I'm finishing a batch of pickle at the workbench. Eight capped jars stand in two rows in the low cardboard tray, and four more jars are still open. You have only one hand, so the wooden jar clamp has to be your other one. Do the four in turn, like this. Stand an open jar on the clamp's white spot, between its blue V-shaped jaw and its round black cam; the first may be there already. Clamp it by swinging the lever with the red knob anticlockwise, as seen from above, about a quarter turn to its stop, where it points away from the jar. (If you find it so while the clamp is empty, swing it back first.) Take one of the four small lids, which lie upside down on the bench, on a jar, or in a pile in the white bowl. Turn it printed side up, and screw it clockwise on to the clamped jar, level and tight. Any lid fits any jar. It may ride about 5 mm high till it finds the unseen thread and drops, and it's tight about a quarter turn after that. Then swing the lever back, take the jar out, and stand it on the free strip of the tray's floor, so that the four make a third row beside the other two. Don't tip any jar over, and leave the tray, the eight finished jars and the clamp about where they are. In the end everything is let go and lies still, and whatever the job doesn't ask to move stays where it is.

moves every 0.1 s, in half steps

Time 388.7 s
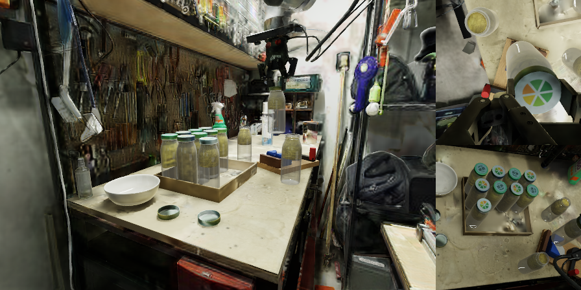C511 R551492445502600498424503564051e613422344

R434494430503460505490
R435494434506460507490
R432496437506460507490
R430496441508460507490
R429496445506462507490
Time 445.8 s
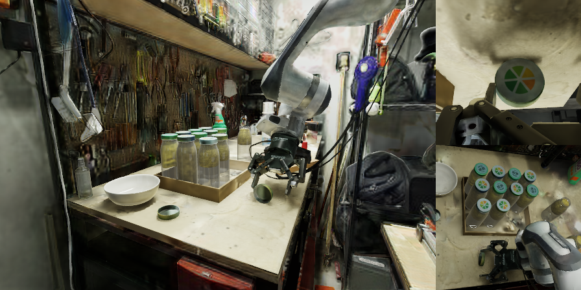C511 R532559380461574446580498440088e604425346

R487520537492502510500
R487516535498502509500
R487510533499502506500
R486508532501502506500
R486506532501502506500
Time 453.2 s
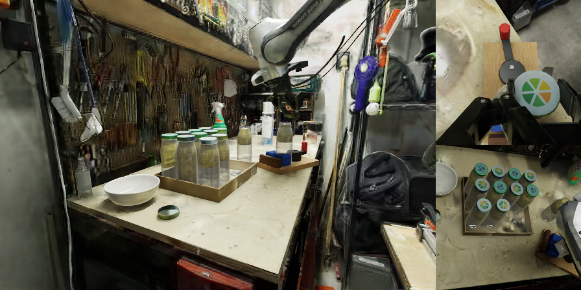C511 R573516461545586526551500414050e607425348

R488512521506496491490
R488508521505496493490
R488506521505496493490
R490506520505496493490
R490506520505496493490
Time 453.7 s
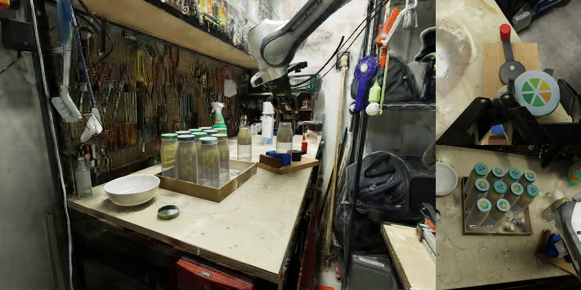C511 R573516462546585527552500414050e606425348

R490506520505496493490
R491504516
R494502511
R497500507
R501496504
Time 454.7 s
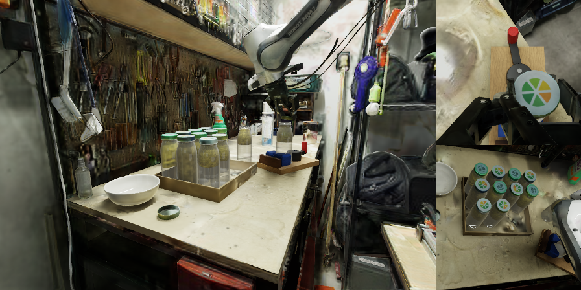C511 R571517465548583530553500415050e604426350

R501500496
R501500496
R501500496
R501500496
R500510492
R498522488
R498522488
R496522489
R492520491
R486516491
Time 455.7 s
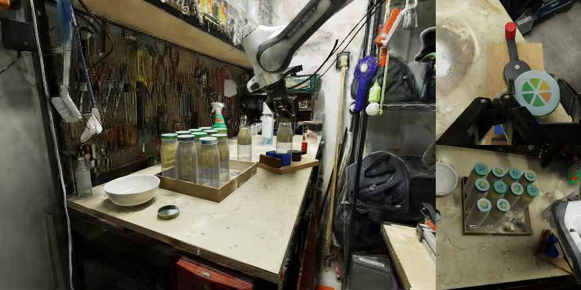C511 R570519463548583529553499415050e604426350

R484514491
R482514494
R483514495
R484516499
R482516504502502498490
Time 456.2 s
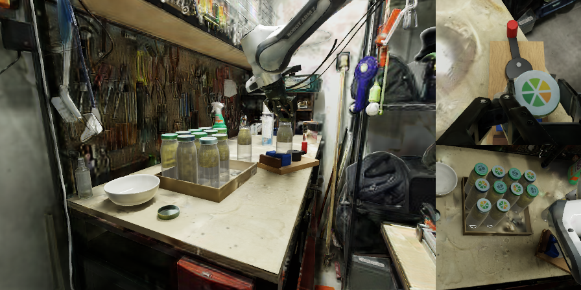C511 R569519463548583530554500416050e603426350

R486516503508502488490
R488516502512502479490
R492516502515502474490
R498516500515504472490
R498514498510504480490
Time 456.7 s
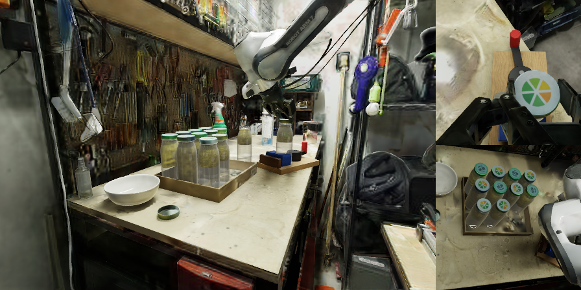C511 R569519464556574537554501416050e601427351

R499512496505504487490
R497510496503504493490
R497504496501504496490
R497500496
R497500496
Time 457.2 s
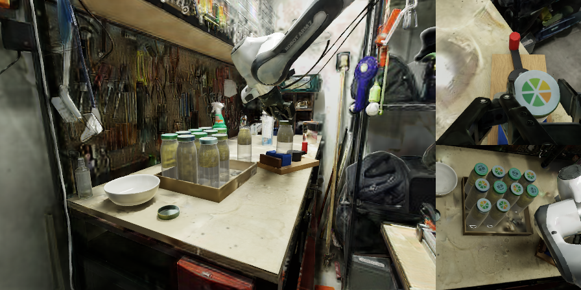C511 R569521464558572537554500416050e599428351

R495500497
R495502497
R495502497
R496502499
R497502496
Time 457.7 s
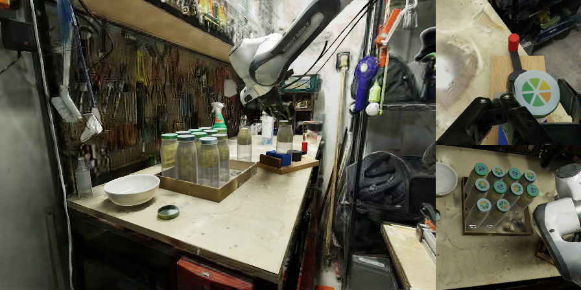C511 R569521464560571537553500415050e598429351

R497502496
hold
hold
R499500496498500502526
R499500496498500502525
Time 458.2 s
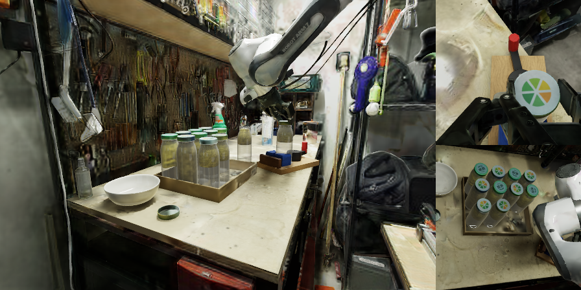C511 R568521464560571537553500415053e598429351

R499500496498500502525
R502498498498500502519
R506500501491498514511
R507500503483494526500
R508500507477488536500
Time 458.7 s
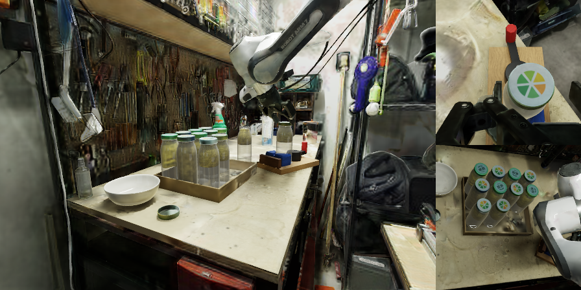C511 R567522462556576533552499415075e599428351

R506498511474482542500
R506498509473480545500
R505502505473480545500
R504504501473480545500
R502506502474478542500
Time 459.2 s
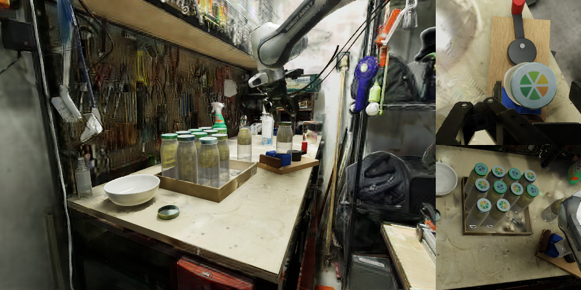C511 R566522462531593520559497419075e605426351

R503506504474478542500
R505506505474480542500
R506504507474480540500
R505500513474480540500
R505496515483484528500
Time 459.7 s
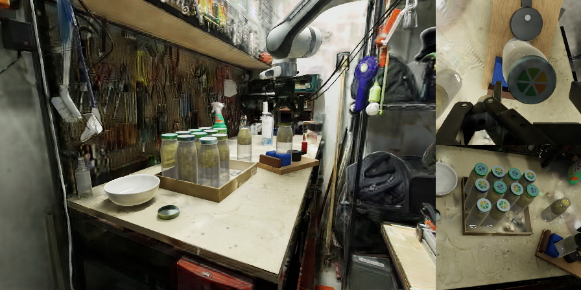C511 R566523460505600502566499425075e609426352

R508496519491490514500
R506500517497492505500
R503502516498494502500
R506504517
R506502517
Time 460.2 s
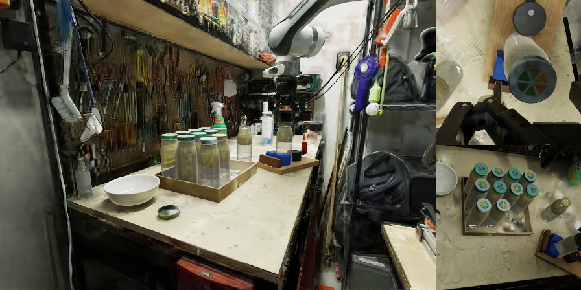C511 R566522461500600500568500427075e609426353

R508502517
R509502512
R506500507
hold
hold
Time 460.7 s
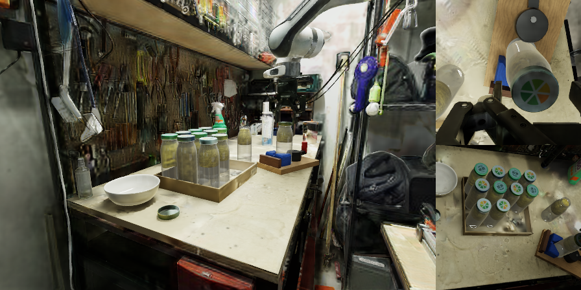C511 R567523463500600500569500428075e609427355

R497498496
R497500496
hold
hold
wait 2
R502500498500500500460
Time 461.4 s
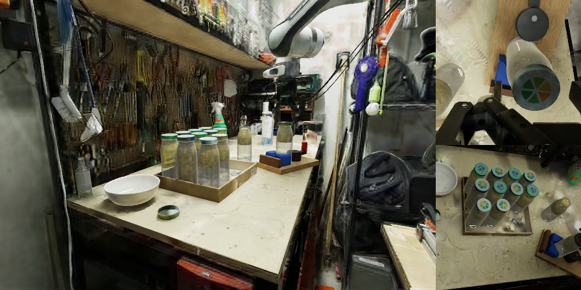C511 R566523463500600500569500428074e609427355

R502500498500500500460
R502500498502500500460
R502500498502500500460
R502500498502500500460
R502500498500500500460
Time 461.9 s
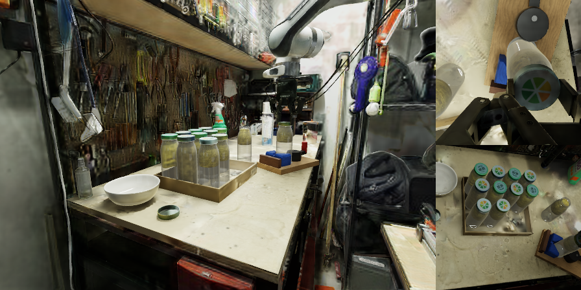C511 R566523463500600500569500428051e609427355

R502500498500500500460
R502500498500500500460
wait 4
R500504498500516500490
R500508500500532500490
R500508500500578500490
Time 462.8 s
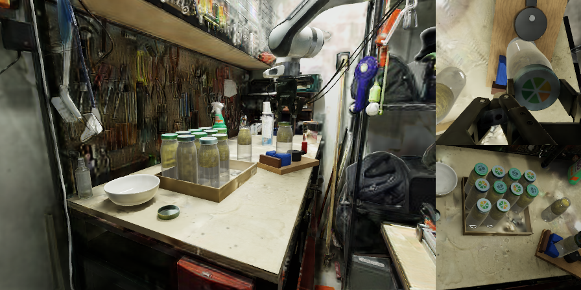C511 R566523463500600500562500422051e609427355

R500508500500614500490
R500508500500636500490
R498508500502606500490
R498508500502614500490
R496508501502604500490
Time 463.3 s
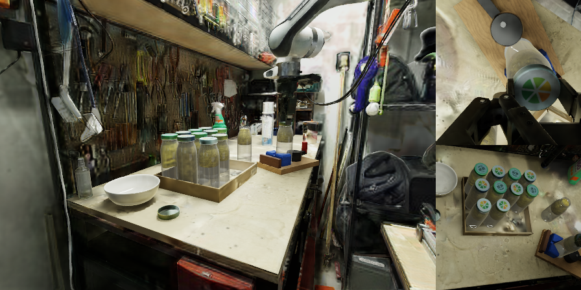C511 R567523463500600499497499400051e609427355

R496508501502600500490
R496508501502592500490
R496508501500588500490
R496508501500588500490
R496508501500586500490
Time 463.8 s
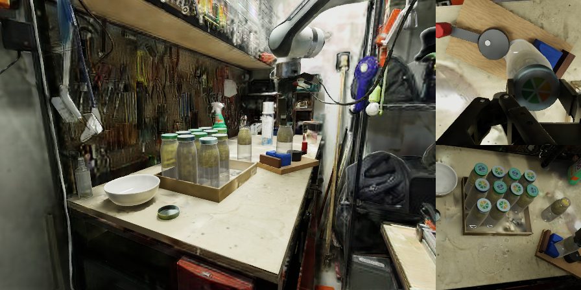C511 R567523463501600499443500418051e608427354

R496508501502586500490
R496508501502586500490
R496508503502586500490
R496508503502586500490
R496508503502586500490
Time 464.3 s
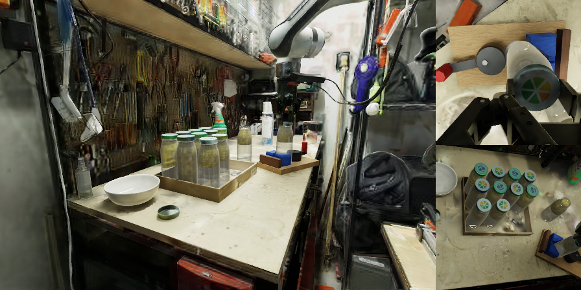C511 R567523462500600499410500457051e608426354

R496508503502588500490
R498508502502588500490
R498508502502588500490
R498508502502564500490
R498508502502540500490
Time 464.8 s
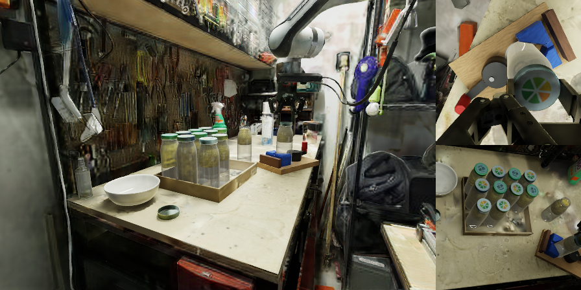C511 R567523463500600499400500500051e608426353

R498508502500520500490
R498508502500512500490
R498506502500510500490
R498506502502508500490
R498506502502506500490
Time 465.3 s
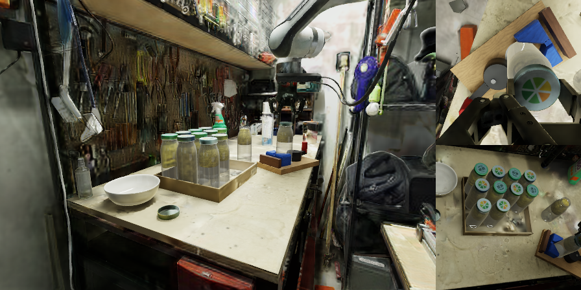C511 R567523463500600499400500508051e607426353

R498506502
R498506502
R498506502
R498506502
R498506502
R498506502
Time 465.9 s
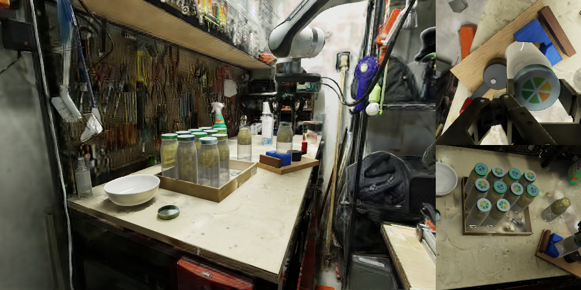C511 R566523463500600500400500509051e607426353

R500506500500500500514
R500506500500500500512
R500504500500500500512
R498500502500498500507
R500460508
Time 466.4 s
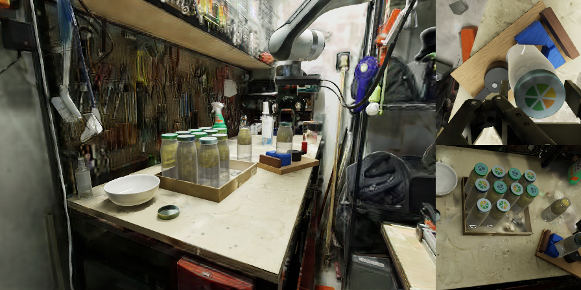C511 R567525462500600499401500511063e607426353

R502422510
R516416519
R533420522
R551444528498494498500
R562466534495492497500
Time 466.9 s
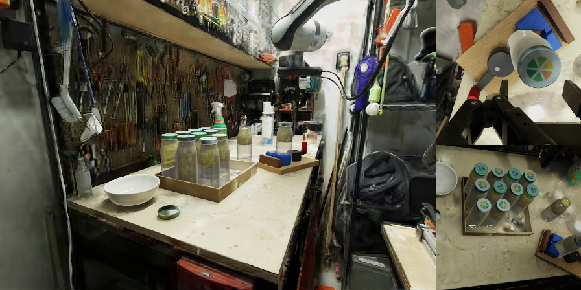C511 R570516467499600502401499512063e608426353

R572484542495490497500
R578494551493490497500
R577500555493490497500
R576504560493490497500
R574504562495490497500
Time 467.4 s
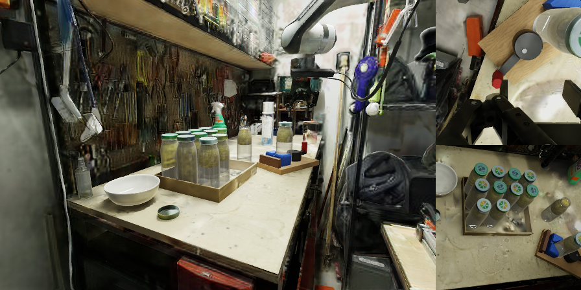C511 R584518475499600502401499511063e609428358

R553500548495490497500
R548506543495490497490
R543512540495490497490
R540534536494490499492
R538556535496492499500
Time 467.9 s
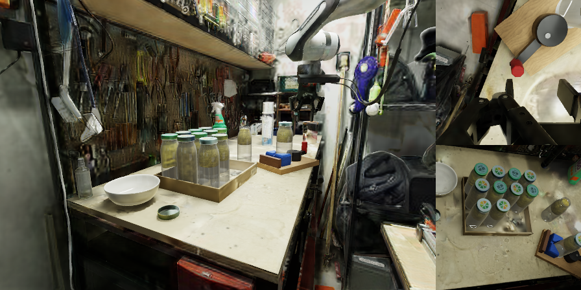C511 R593523482499600501400499510053e607432364

R527574529496492499500
R516584525498490498500
R506584519500490498500
R501560514500490500500
R500550508500492502500
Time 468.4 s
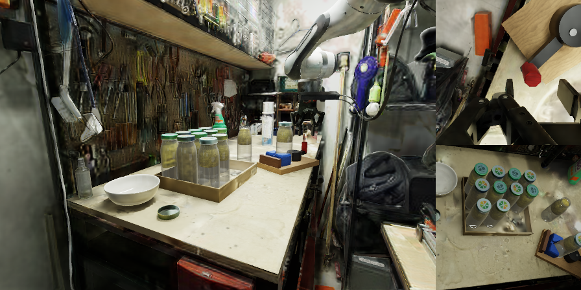C511 R596538485501600500400501509053e604437370

R499540504500492502500
R498534502501492504500
R498532502501490504500
R496526503499490504500
R496522503499492504500
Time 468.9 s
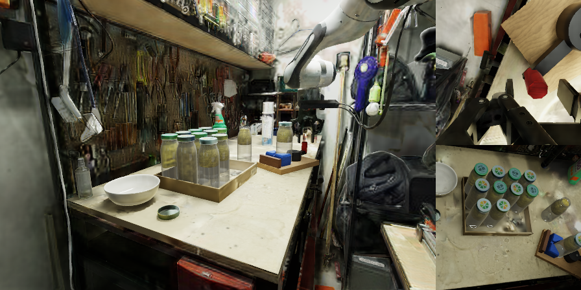C511 R596546485501600500400501509053e602439372

R497518505498492502500
R497516505500492502500
R497514505501492504500
R497514505501492504500
R498510502499492504500
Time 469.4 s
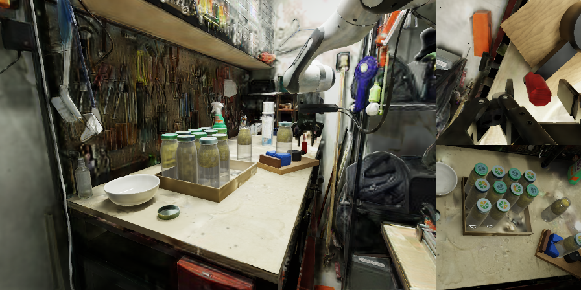C511 R596550485502600500400502509053e601440373

R498504502499490504500
R497500505499490504500
R497496505501492504500
R497494505501492504500
R496494503501492504500
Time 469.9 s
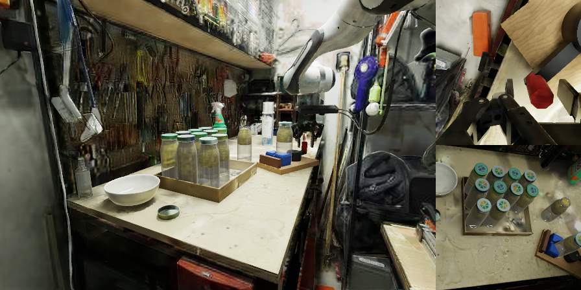C511 R597551485501600500400501508053e601440373

R496494503498492502500
R496494503
R496492503
R496490501
R498492498
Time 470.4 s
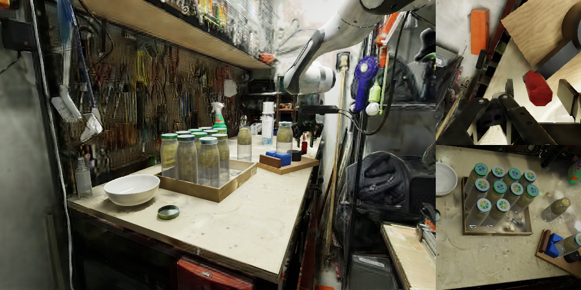C511 R596550486500600500400500505053e602440374

R499494496
R501498494
R501498494
R501500494
R501498496
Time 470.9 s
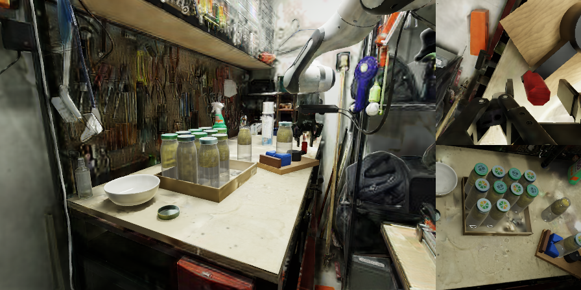C511 R596550485500600500400500505053e602440374

hold
hold
hold
hold
hold
R502502502502502500460
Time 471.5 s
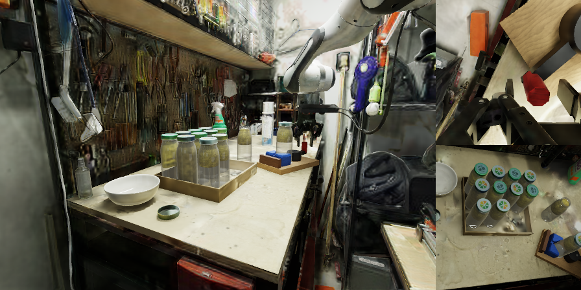C511 R596550485500600499400500505052e602440374

R502504502502502500460
R502504502502502500460
R502506500502502500460
R505506495502510500468
R508504490502518500477
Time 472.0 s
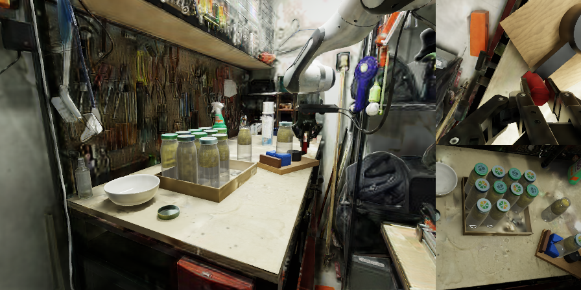C511 R596550485500600499400500506023e602440373

R511504485502528500476
R514504481502534500476
R517504474502542500490
R518504470502550498490
R519504463504558499490
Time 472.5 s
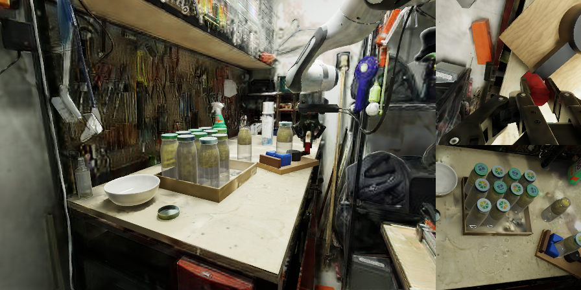C511 R598550482500600498403500526023e603438372

R518506461504560499490
R516506460506560499490
R514506458506560499490
R511506457506562499490
R509506457506562499490
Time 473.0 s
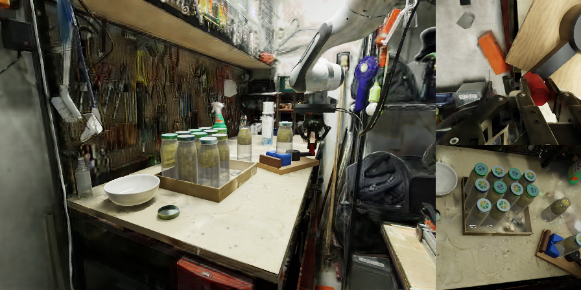C511 R600550475500600497418502558023e603435367

R505506456506560499490
R503506456506560499490
R499504457506560499490
R497504456506560499490
R493504457506560499490
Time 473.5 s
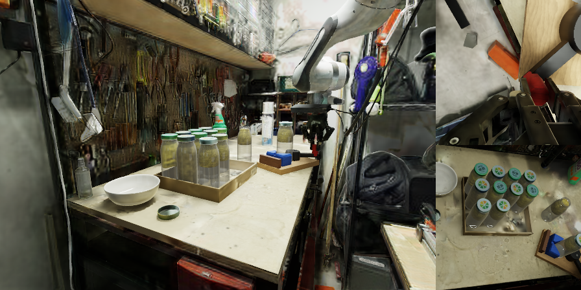C511 R600550469499600497441502581023e604432362

R491504459505560497490
R489504459505558497490
R487504460505558497490
R484504462505558497490
R482504463505558497490
